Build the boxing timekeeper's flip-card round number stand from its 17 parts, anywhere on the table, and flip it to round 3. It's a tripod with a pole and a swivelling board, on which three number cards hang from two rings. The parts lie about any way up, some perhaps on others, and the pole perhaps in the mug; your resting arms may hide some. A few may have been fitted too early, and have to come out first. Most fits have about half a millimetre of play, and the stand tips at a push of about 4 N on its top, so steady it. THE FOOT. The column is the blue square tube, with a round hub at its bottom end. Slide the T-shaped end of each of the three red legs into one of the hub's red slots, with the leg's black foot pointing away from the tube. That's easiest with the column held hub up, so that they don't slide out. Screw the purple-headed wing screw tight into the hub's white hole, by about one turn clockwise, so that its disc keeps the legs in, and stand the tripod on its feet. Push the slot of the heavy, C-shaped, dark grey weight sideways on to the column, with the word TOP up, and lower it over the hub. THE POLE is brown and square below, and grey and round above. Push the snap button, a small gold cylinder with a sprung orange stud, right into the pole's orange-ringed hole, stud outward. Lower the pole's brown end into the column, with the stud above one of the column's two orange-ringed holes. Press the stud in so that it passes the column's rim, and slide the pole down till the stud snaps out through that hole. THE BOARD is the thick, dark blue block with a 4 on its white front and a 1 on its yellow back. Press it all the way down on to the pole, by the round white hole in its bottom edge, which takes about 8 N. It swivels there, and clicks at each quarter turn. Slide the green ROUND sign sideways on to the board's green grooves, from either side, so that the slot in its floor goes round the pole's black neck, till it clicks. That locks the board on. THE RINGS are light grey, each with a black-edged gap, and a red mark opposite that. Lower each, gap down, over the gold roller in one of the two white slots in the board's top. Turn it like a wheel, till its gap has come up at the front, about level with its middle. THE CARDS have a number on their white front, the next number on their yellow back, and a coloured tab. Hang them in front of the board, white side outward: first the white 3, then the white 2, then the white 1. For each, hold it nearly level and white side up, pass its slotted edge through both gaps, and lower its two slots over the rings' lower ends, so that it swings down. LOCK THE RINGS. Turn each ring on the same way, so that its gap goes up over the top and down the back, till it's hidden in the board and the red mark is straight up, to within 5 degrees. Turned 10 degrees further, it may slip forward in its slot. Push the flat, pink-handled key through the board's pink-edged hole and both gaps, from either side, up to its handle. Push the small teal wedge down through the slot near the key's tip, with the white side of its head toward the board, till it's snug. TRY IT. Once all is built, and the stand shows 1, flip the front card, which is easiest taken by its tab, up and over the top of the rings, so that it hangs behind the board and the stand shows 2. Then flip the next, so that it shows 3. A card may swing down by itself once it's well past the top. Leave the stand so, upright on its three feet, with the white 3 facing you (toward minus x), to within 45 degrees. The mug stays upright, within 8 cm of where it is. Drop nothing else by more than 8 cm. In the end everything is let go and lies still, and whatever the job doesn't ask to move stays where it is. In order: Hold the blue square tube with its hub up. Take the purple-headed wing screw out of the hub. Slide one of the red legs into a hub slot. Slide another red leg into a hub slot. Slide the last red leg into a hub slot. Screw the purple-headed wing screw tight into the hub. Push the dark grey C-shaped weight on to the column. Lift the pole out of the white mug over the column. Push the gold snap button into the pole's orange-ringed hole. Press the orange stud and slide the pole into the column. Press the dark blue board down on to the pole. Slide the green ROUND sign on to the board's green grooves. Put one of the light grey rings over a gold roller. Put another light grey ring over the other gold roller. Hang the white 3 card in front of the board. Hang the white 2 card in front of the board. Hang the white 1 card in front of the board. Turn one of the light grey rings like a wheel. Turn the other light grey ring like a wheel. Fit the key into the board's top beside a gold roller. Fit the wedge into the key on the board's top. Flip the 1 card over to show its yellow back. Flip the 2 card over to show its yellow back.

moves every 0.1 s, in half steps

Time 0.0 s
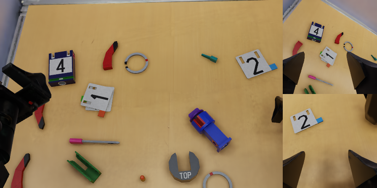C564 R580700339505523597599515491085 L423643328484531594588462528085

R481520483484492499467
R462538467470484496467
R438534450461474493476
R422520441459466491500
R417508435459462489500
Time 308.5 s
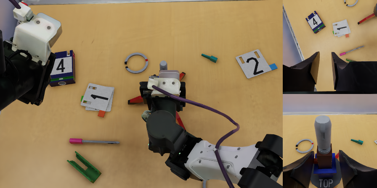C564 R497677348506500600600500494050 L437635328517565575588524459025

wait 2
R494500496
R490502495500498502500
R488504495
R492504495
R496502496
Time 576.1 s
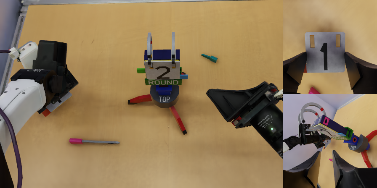C564 R522651324444499583547582533025 L417697349455578544573504568075

L569384451508520505490
L584382434504526506490
L597366429510530505490
L598360431512530505490
L593368428513528507490
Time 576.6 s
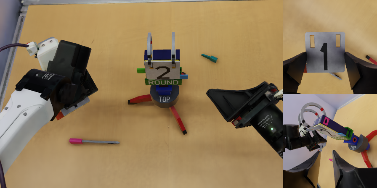C564 R522651324444499583547582533025 L436681338466578552585503552075

L589378424511528509490
L587384422509526509490
L583386424511526509490
L581384426513528507490
L568398437513524509490
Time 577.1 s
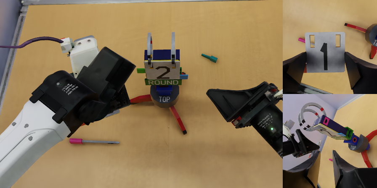C564 R522651324444499583547582533025 L460664325480578559595502530075

L556412446511522509490
L547426457509518511490
L526444470509512511490
L528442472511514509490
L532436474511516509490
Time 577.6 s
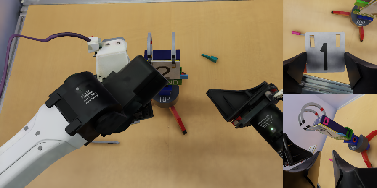C564 R522651324444499583547582533025 L472656318486579560598504517075

L550426473513522507490
L541434477512518505490
L537440483512520505490
L539438489512520505490
L552430492514524503490
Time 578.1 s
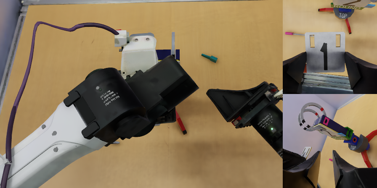C564 R522651324444499583547582533025 L485648315494578562600503505075

L545438491512524503490
L528450504512520505490
L513454517510514505490
L510456525512512501490
L510458523512512501490
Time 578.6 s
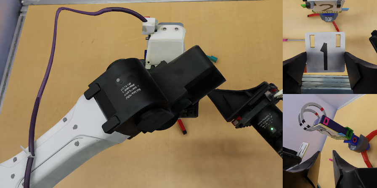C564 R522651324444499583547582533025 L494644317500577564600503496075

L501462522510510501490
L498460524512506499490
L492464523512502499490
L485468519510500499490
L487466519512500497490
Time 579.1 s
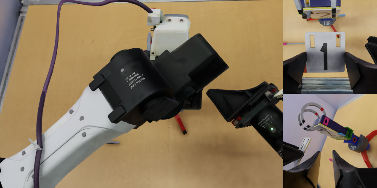C564 R522651324444499583547582533025 L496643321501577564600503495075

L487464521512500497490
L487466517512500497490
L491464513512502497490
L490466507512502497490
L492464505512504497490
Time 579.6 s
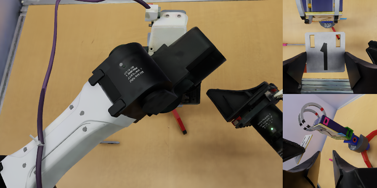C564 R522651324444499583547582533025 L495643322500577564600503496075

L492464505512504497490
L492464505512502497490
L492466505512502497490
L492470505512500497490
L490478503510500499490
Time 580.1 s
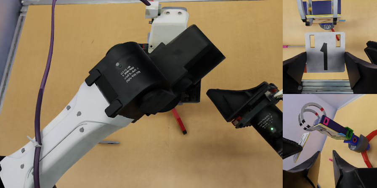C564 R522651324444499583547582533025 L496641323502575566600503495075

L492480501508500499490
L492484497
L496492496
hold
L500506500
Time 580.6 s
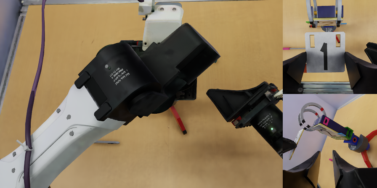C564 R522651324444499583547582533025 L494638324502573569600502495075

L502508500
L502508500
L502508498
L502508498
L502508500
L502508500
L502506500
L502506500
L502504506498500498490
L503504510498500496490
L505502514
L505502516
L505502518
L507502516
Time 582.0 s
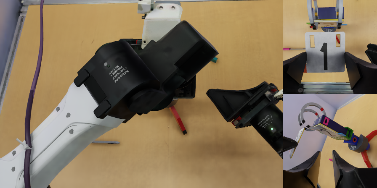C564 R522651324444499583547582533025 L493638325502573568600502496075

L509502513
L511500509498502494490
L511498509500500494490
L509498509
L509498509
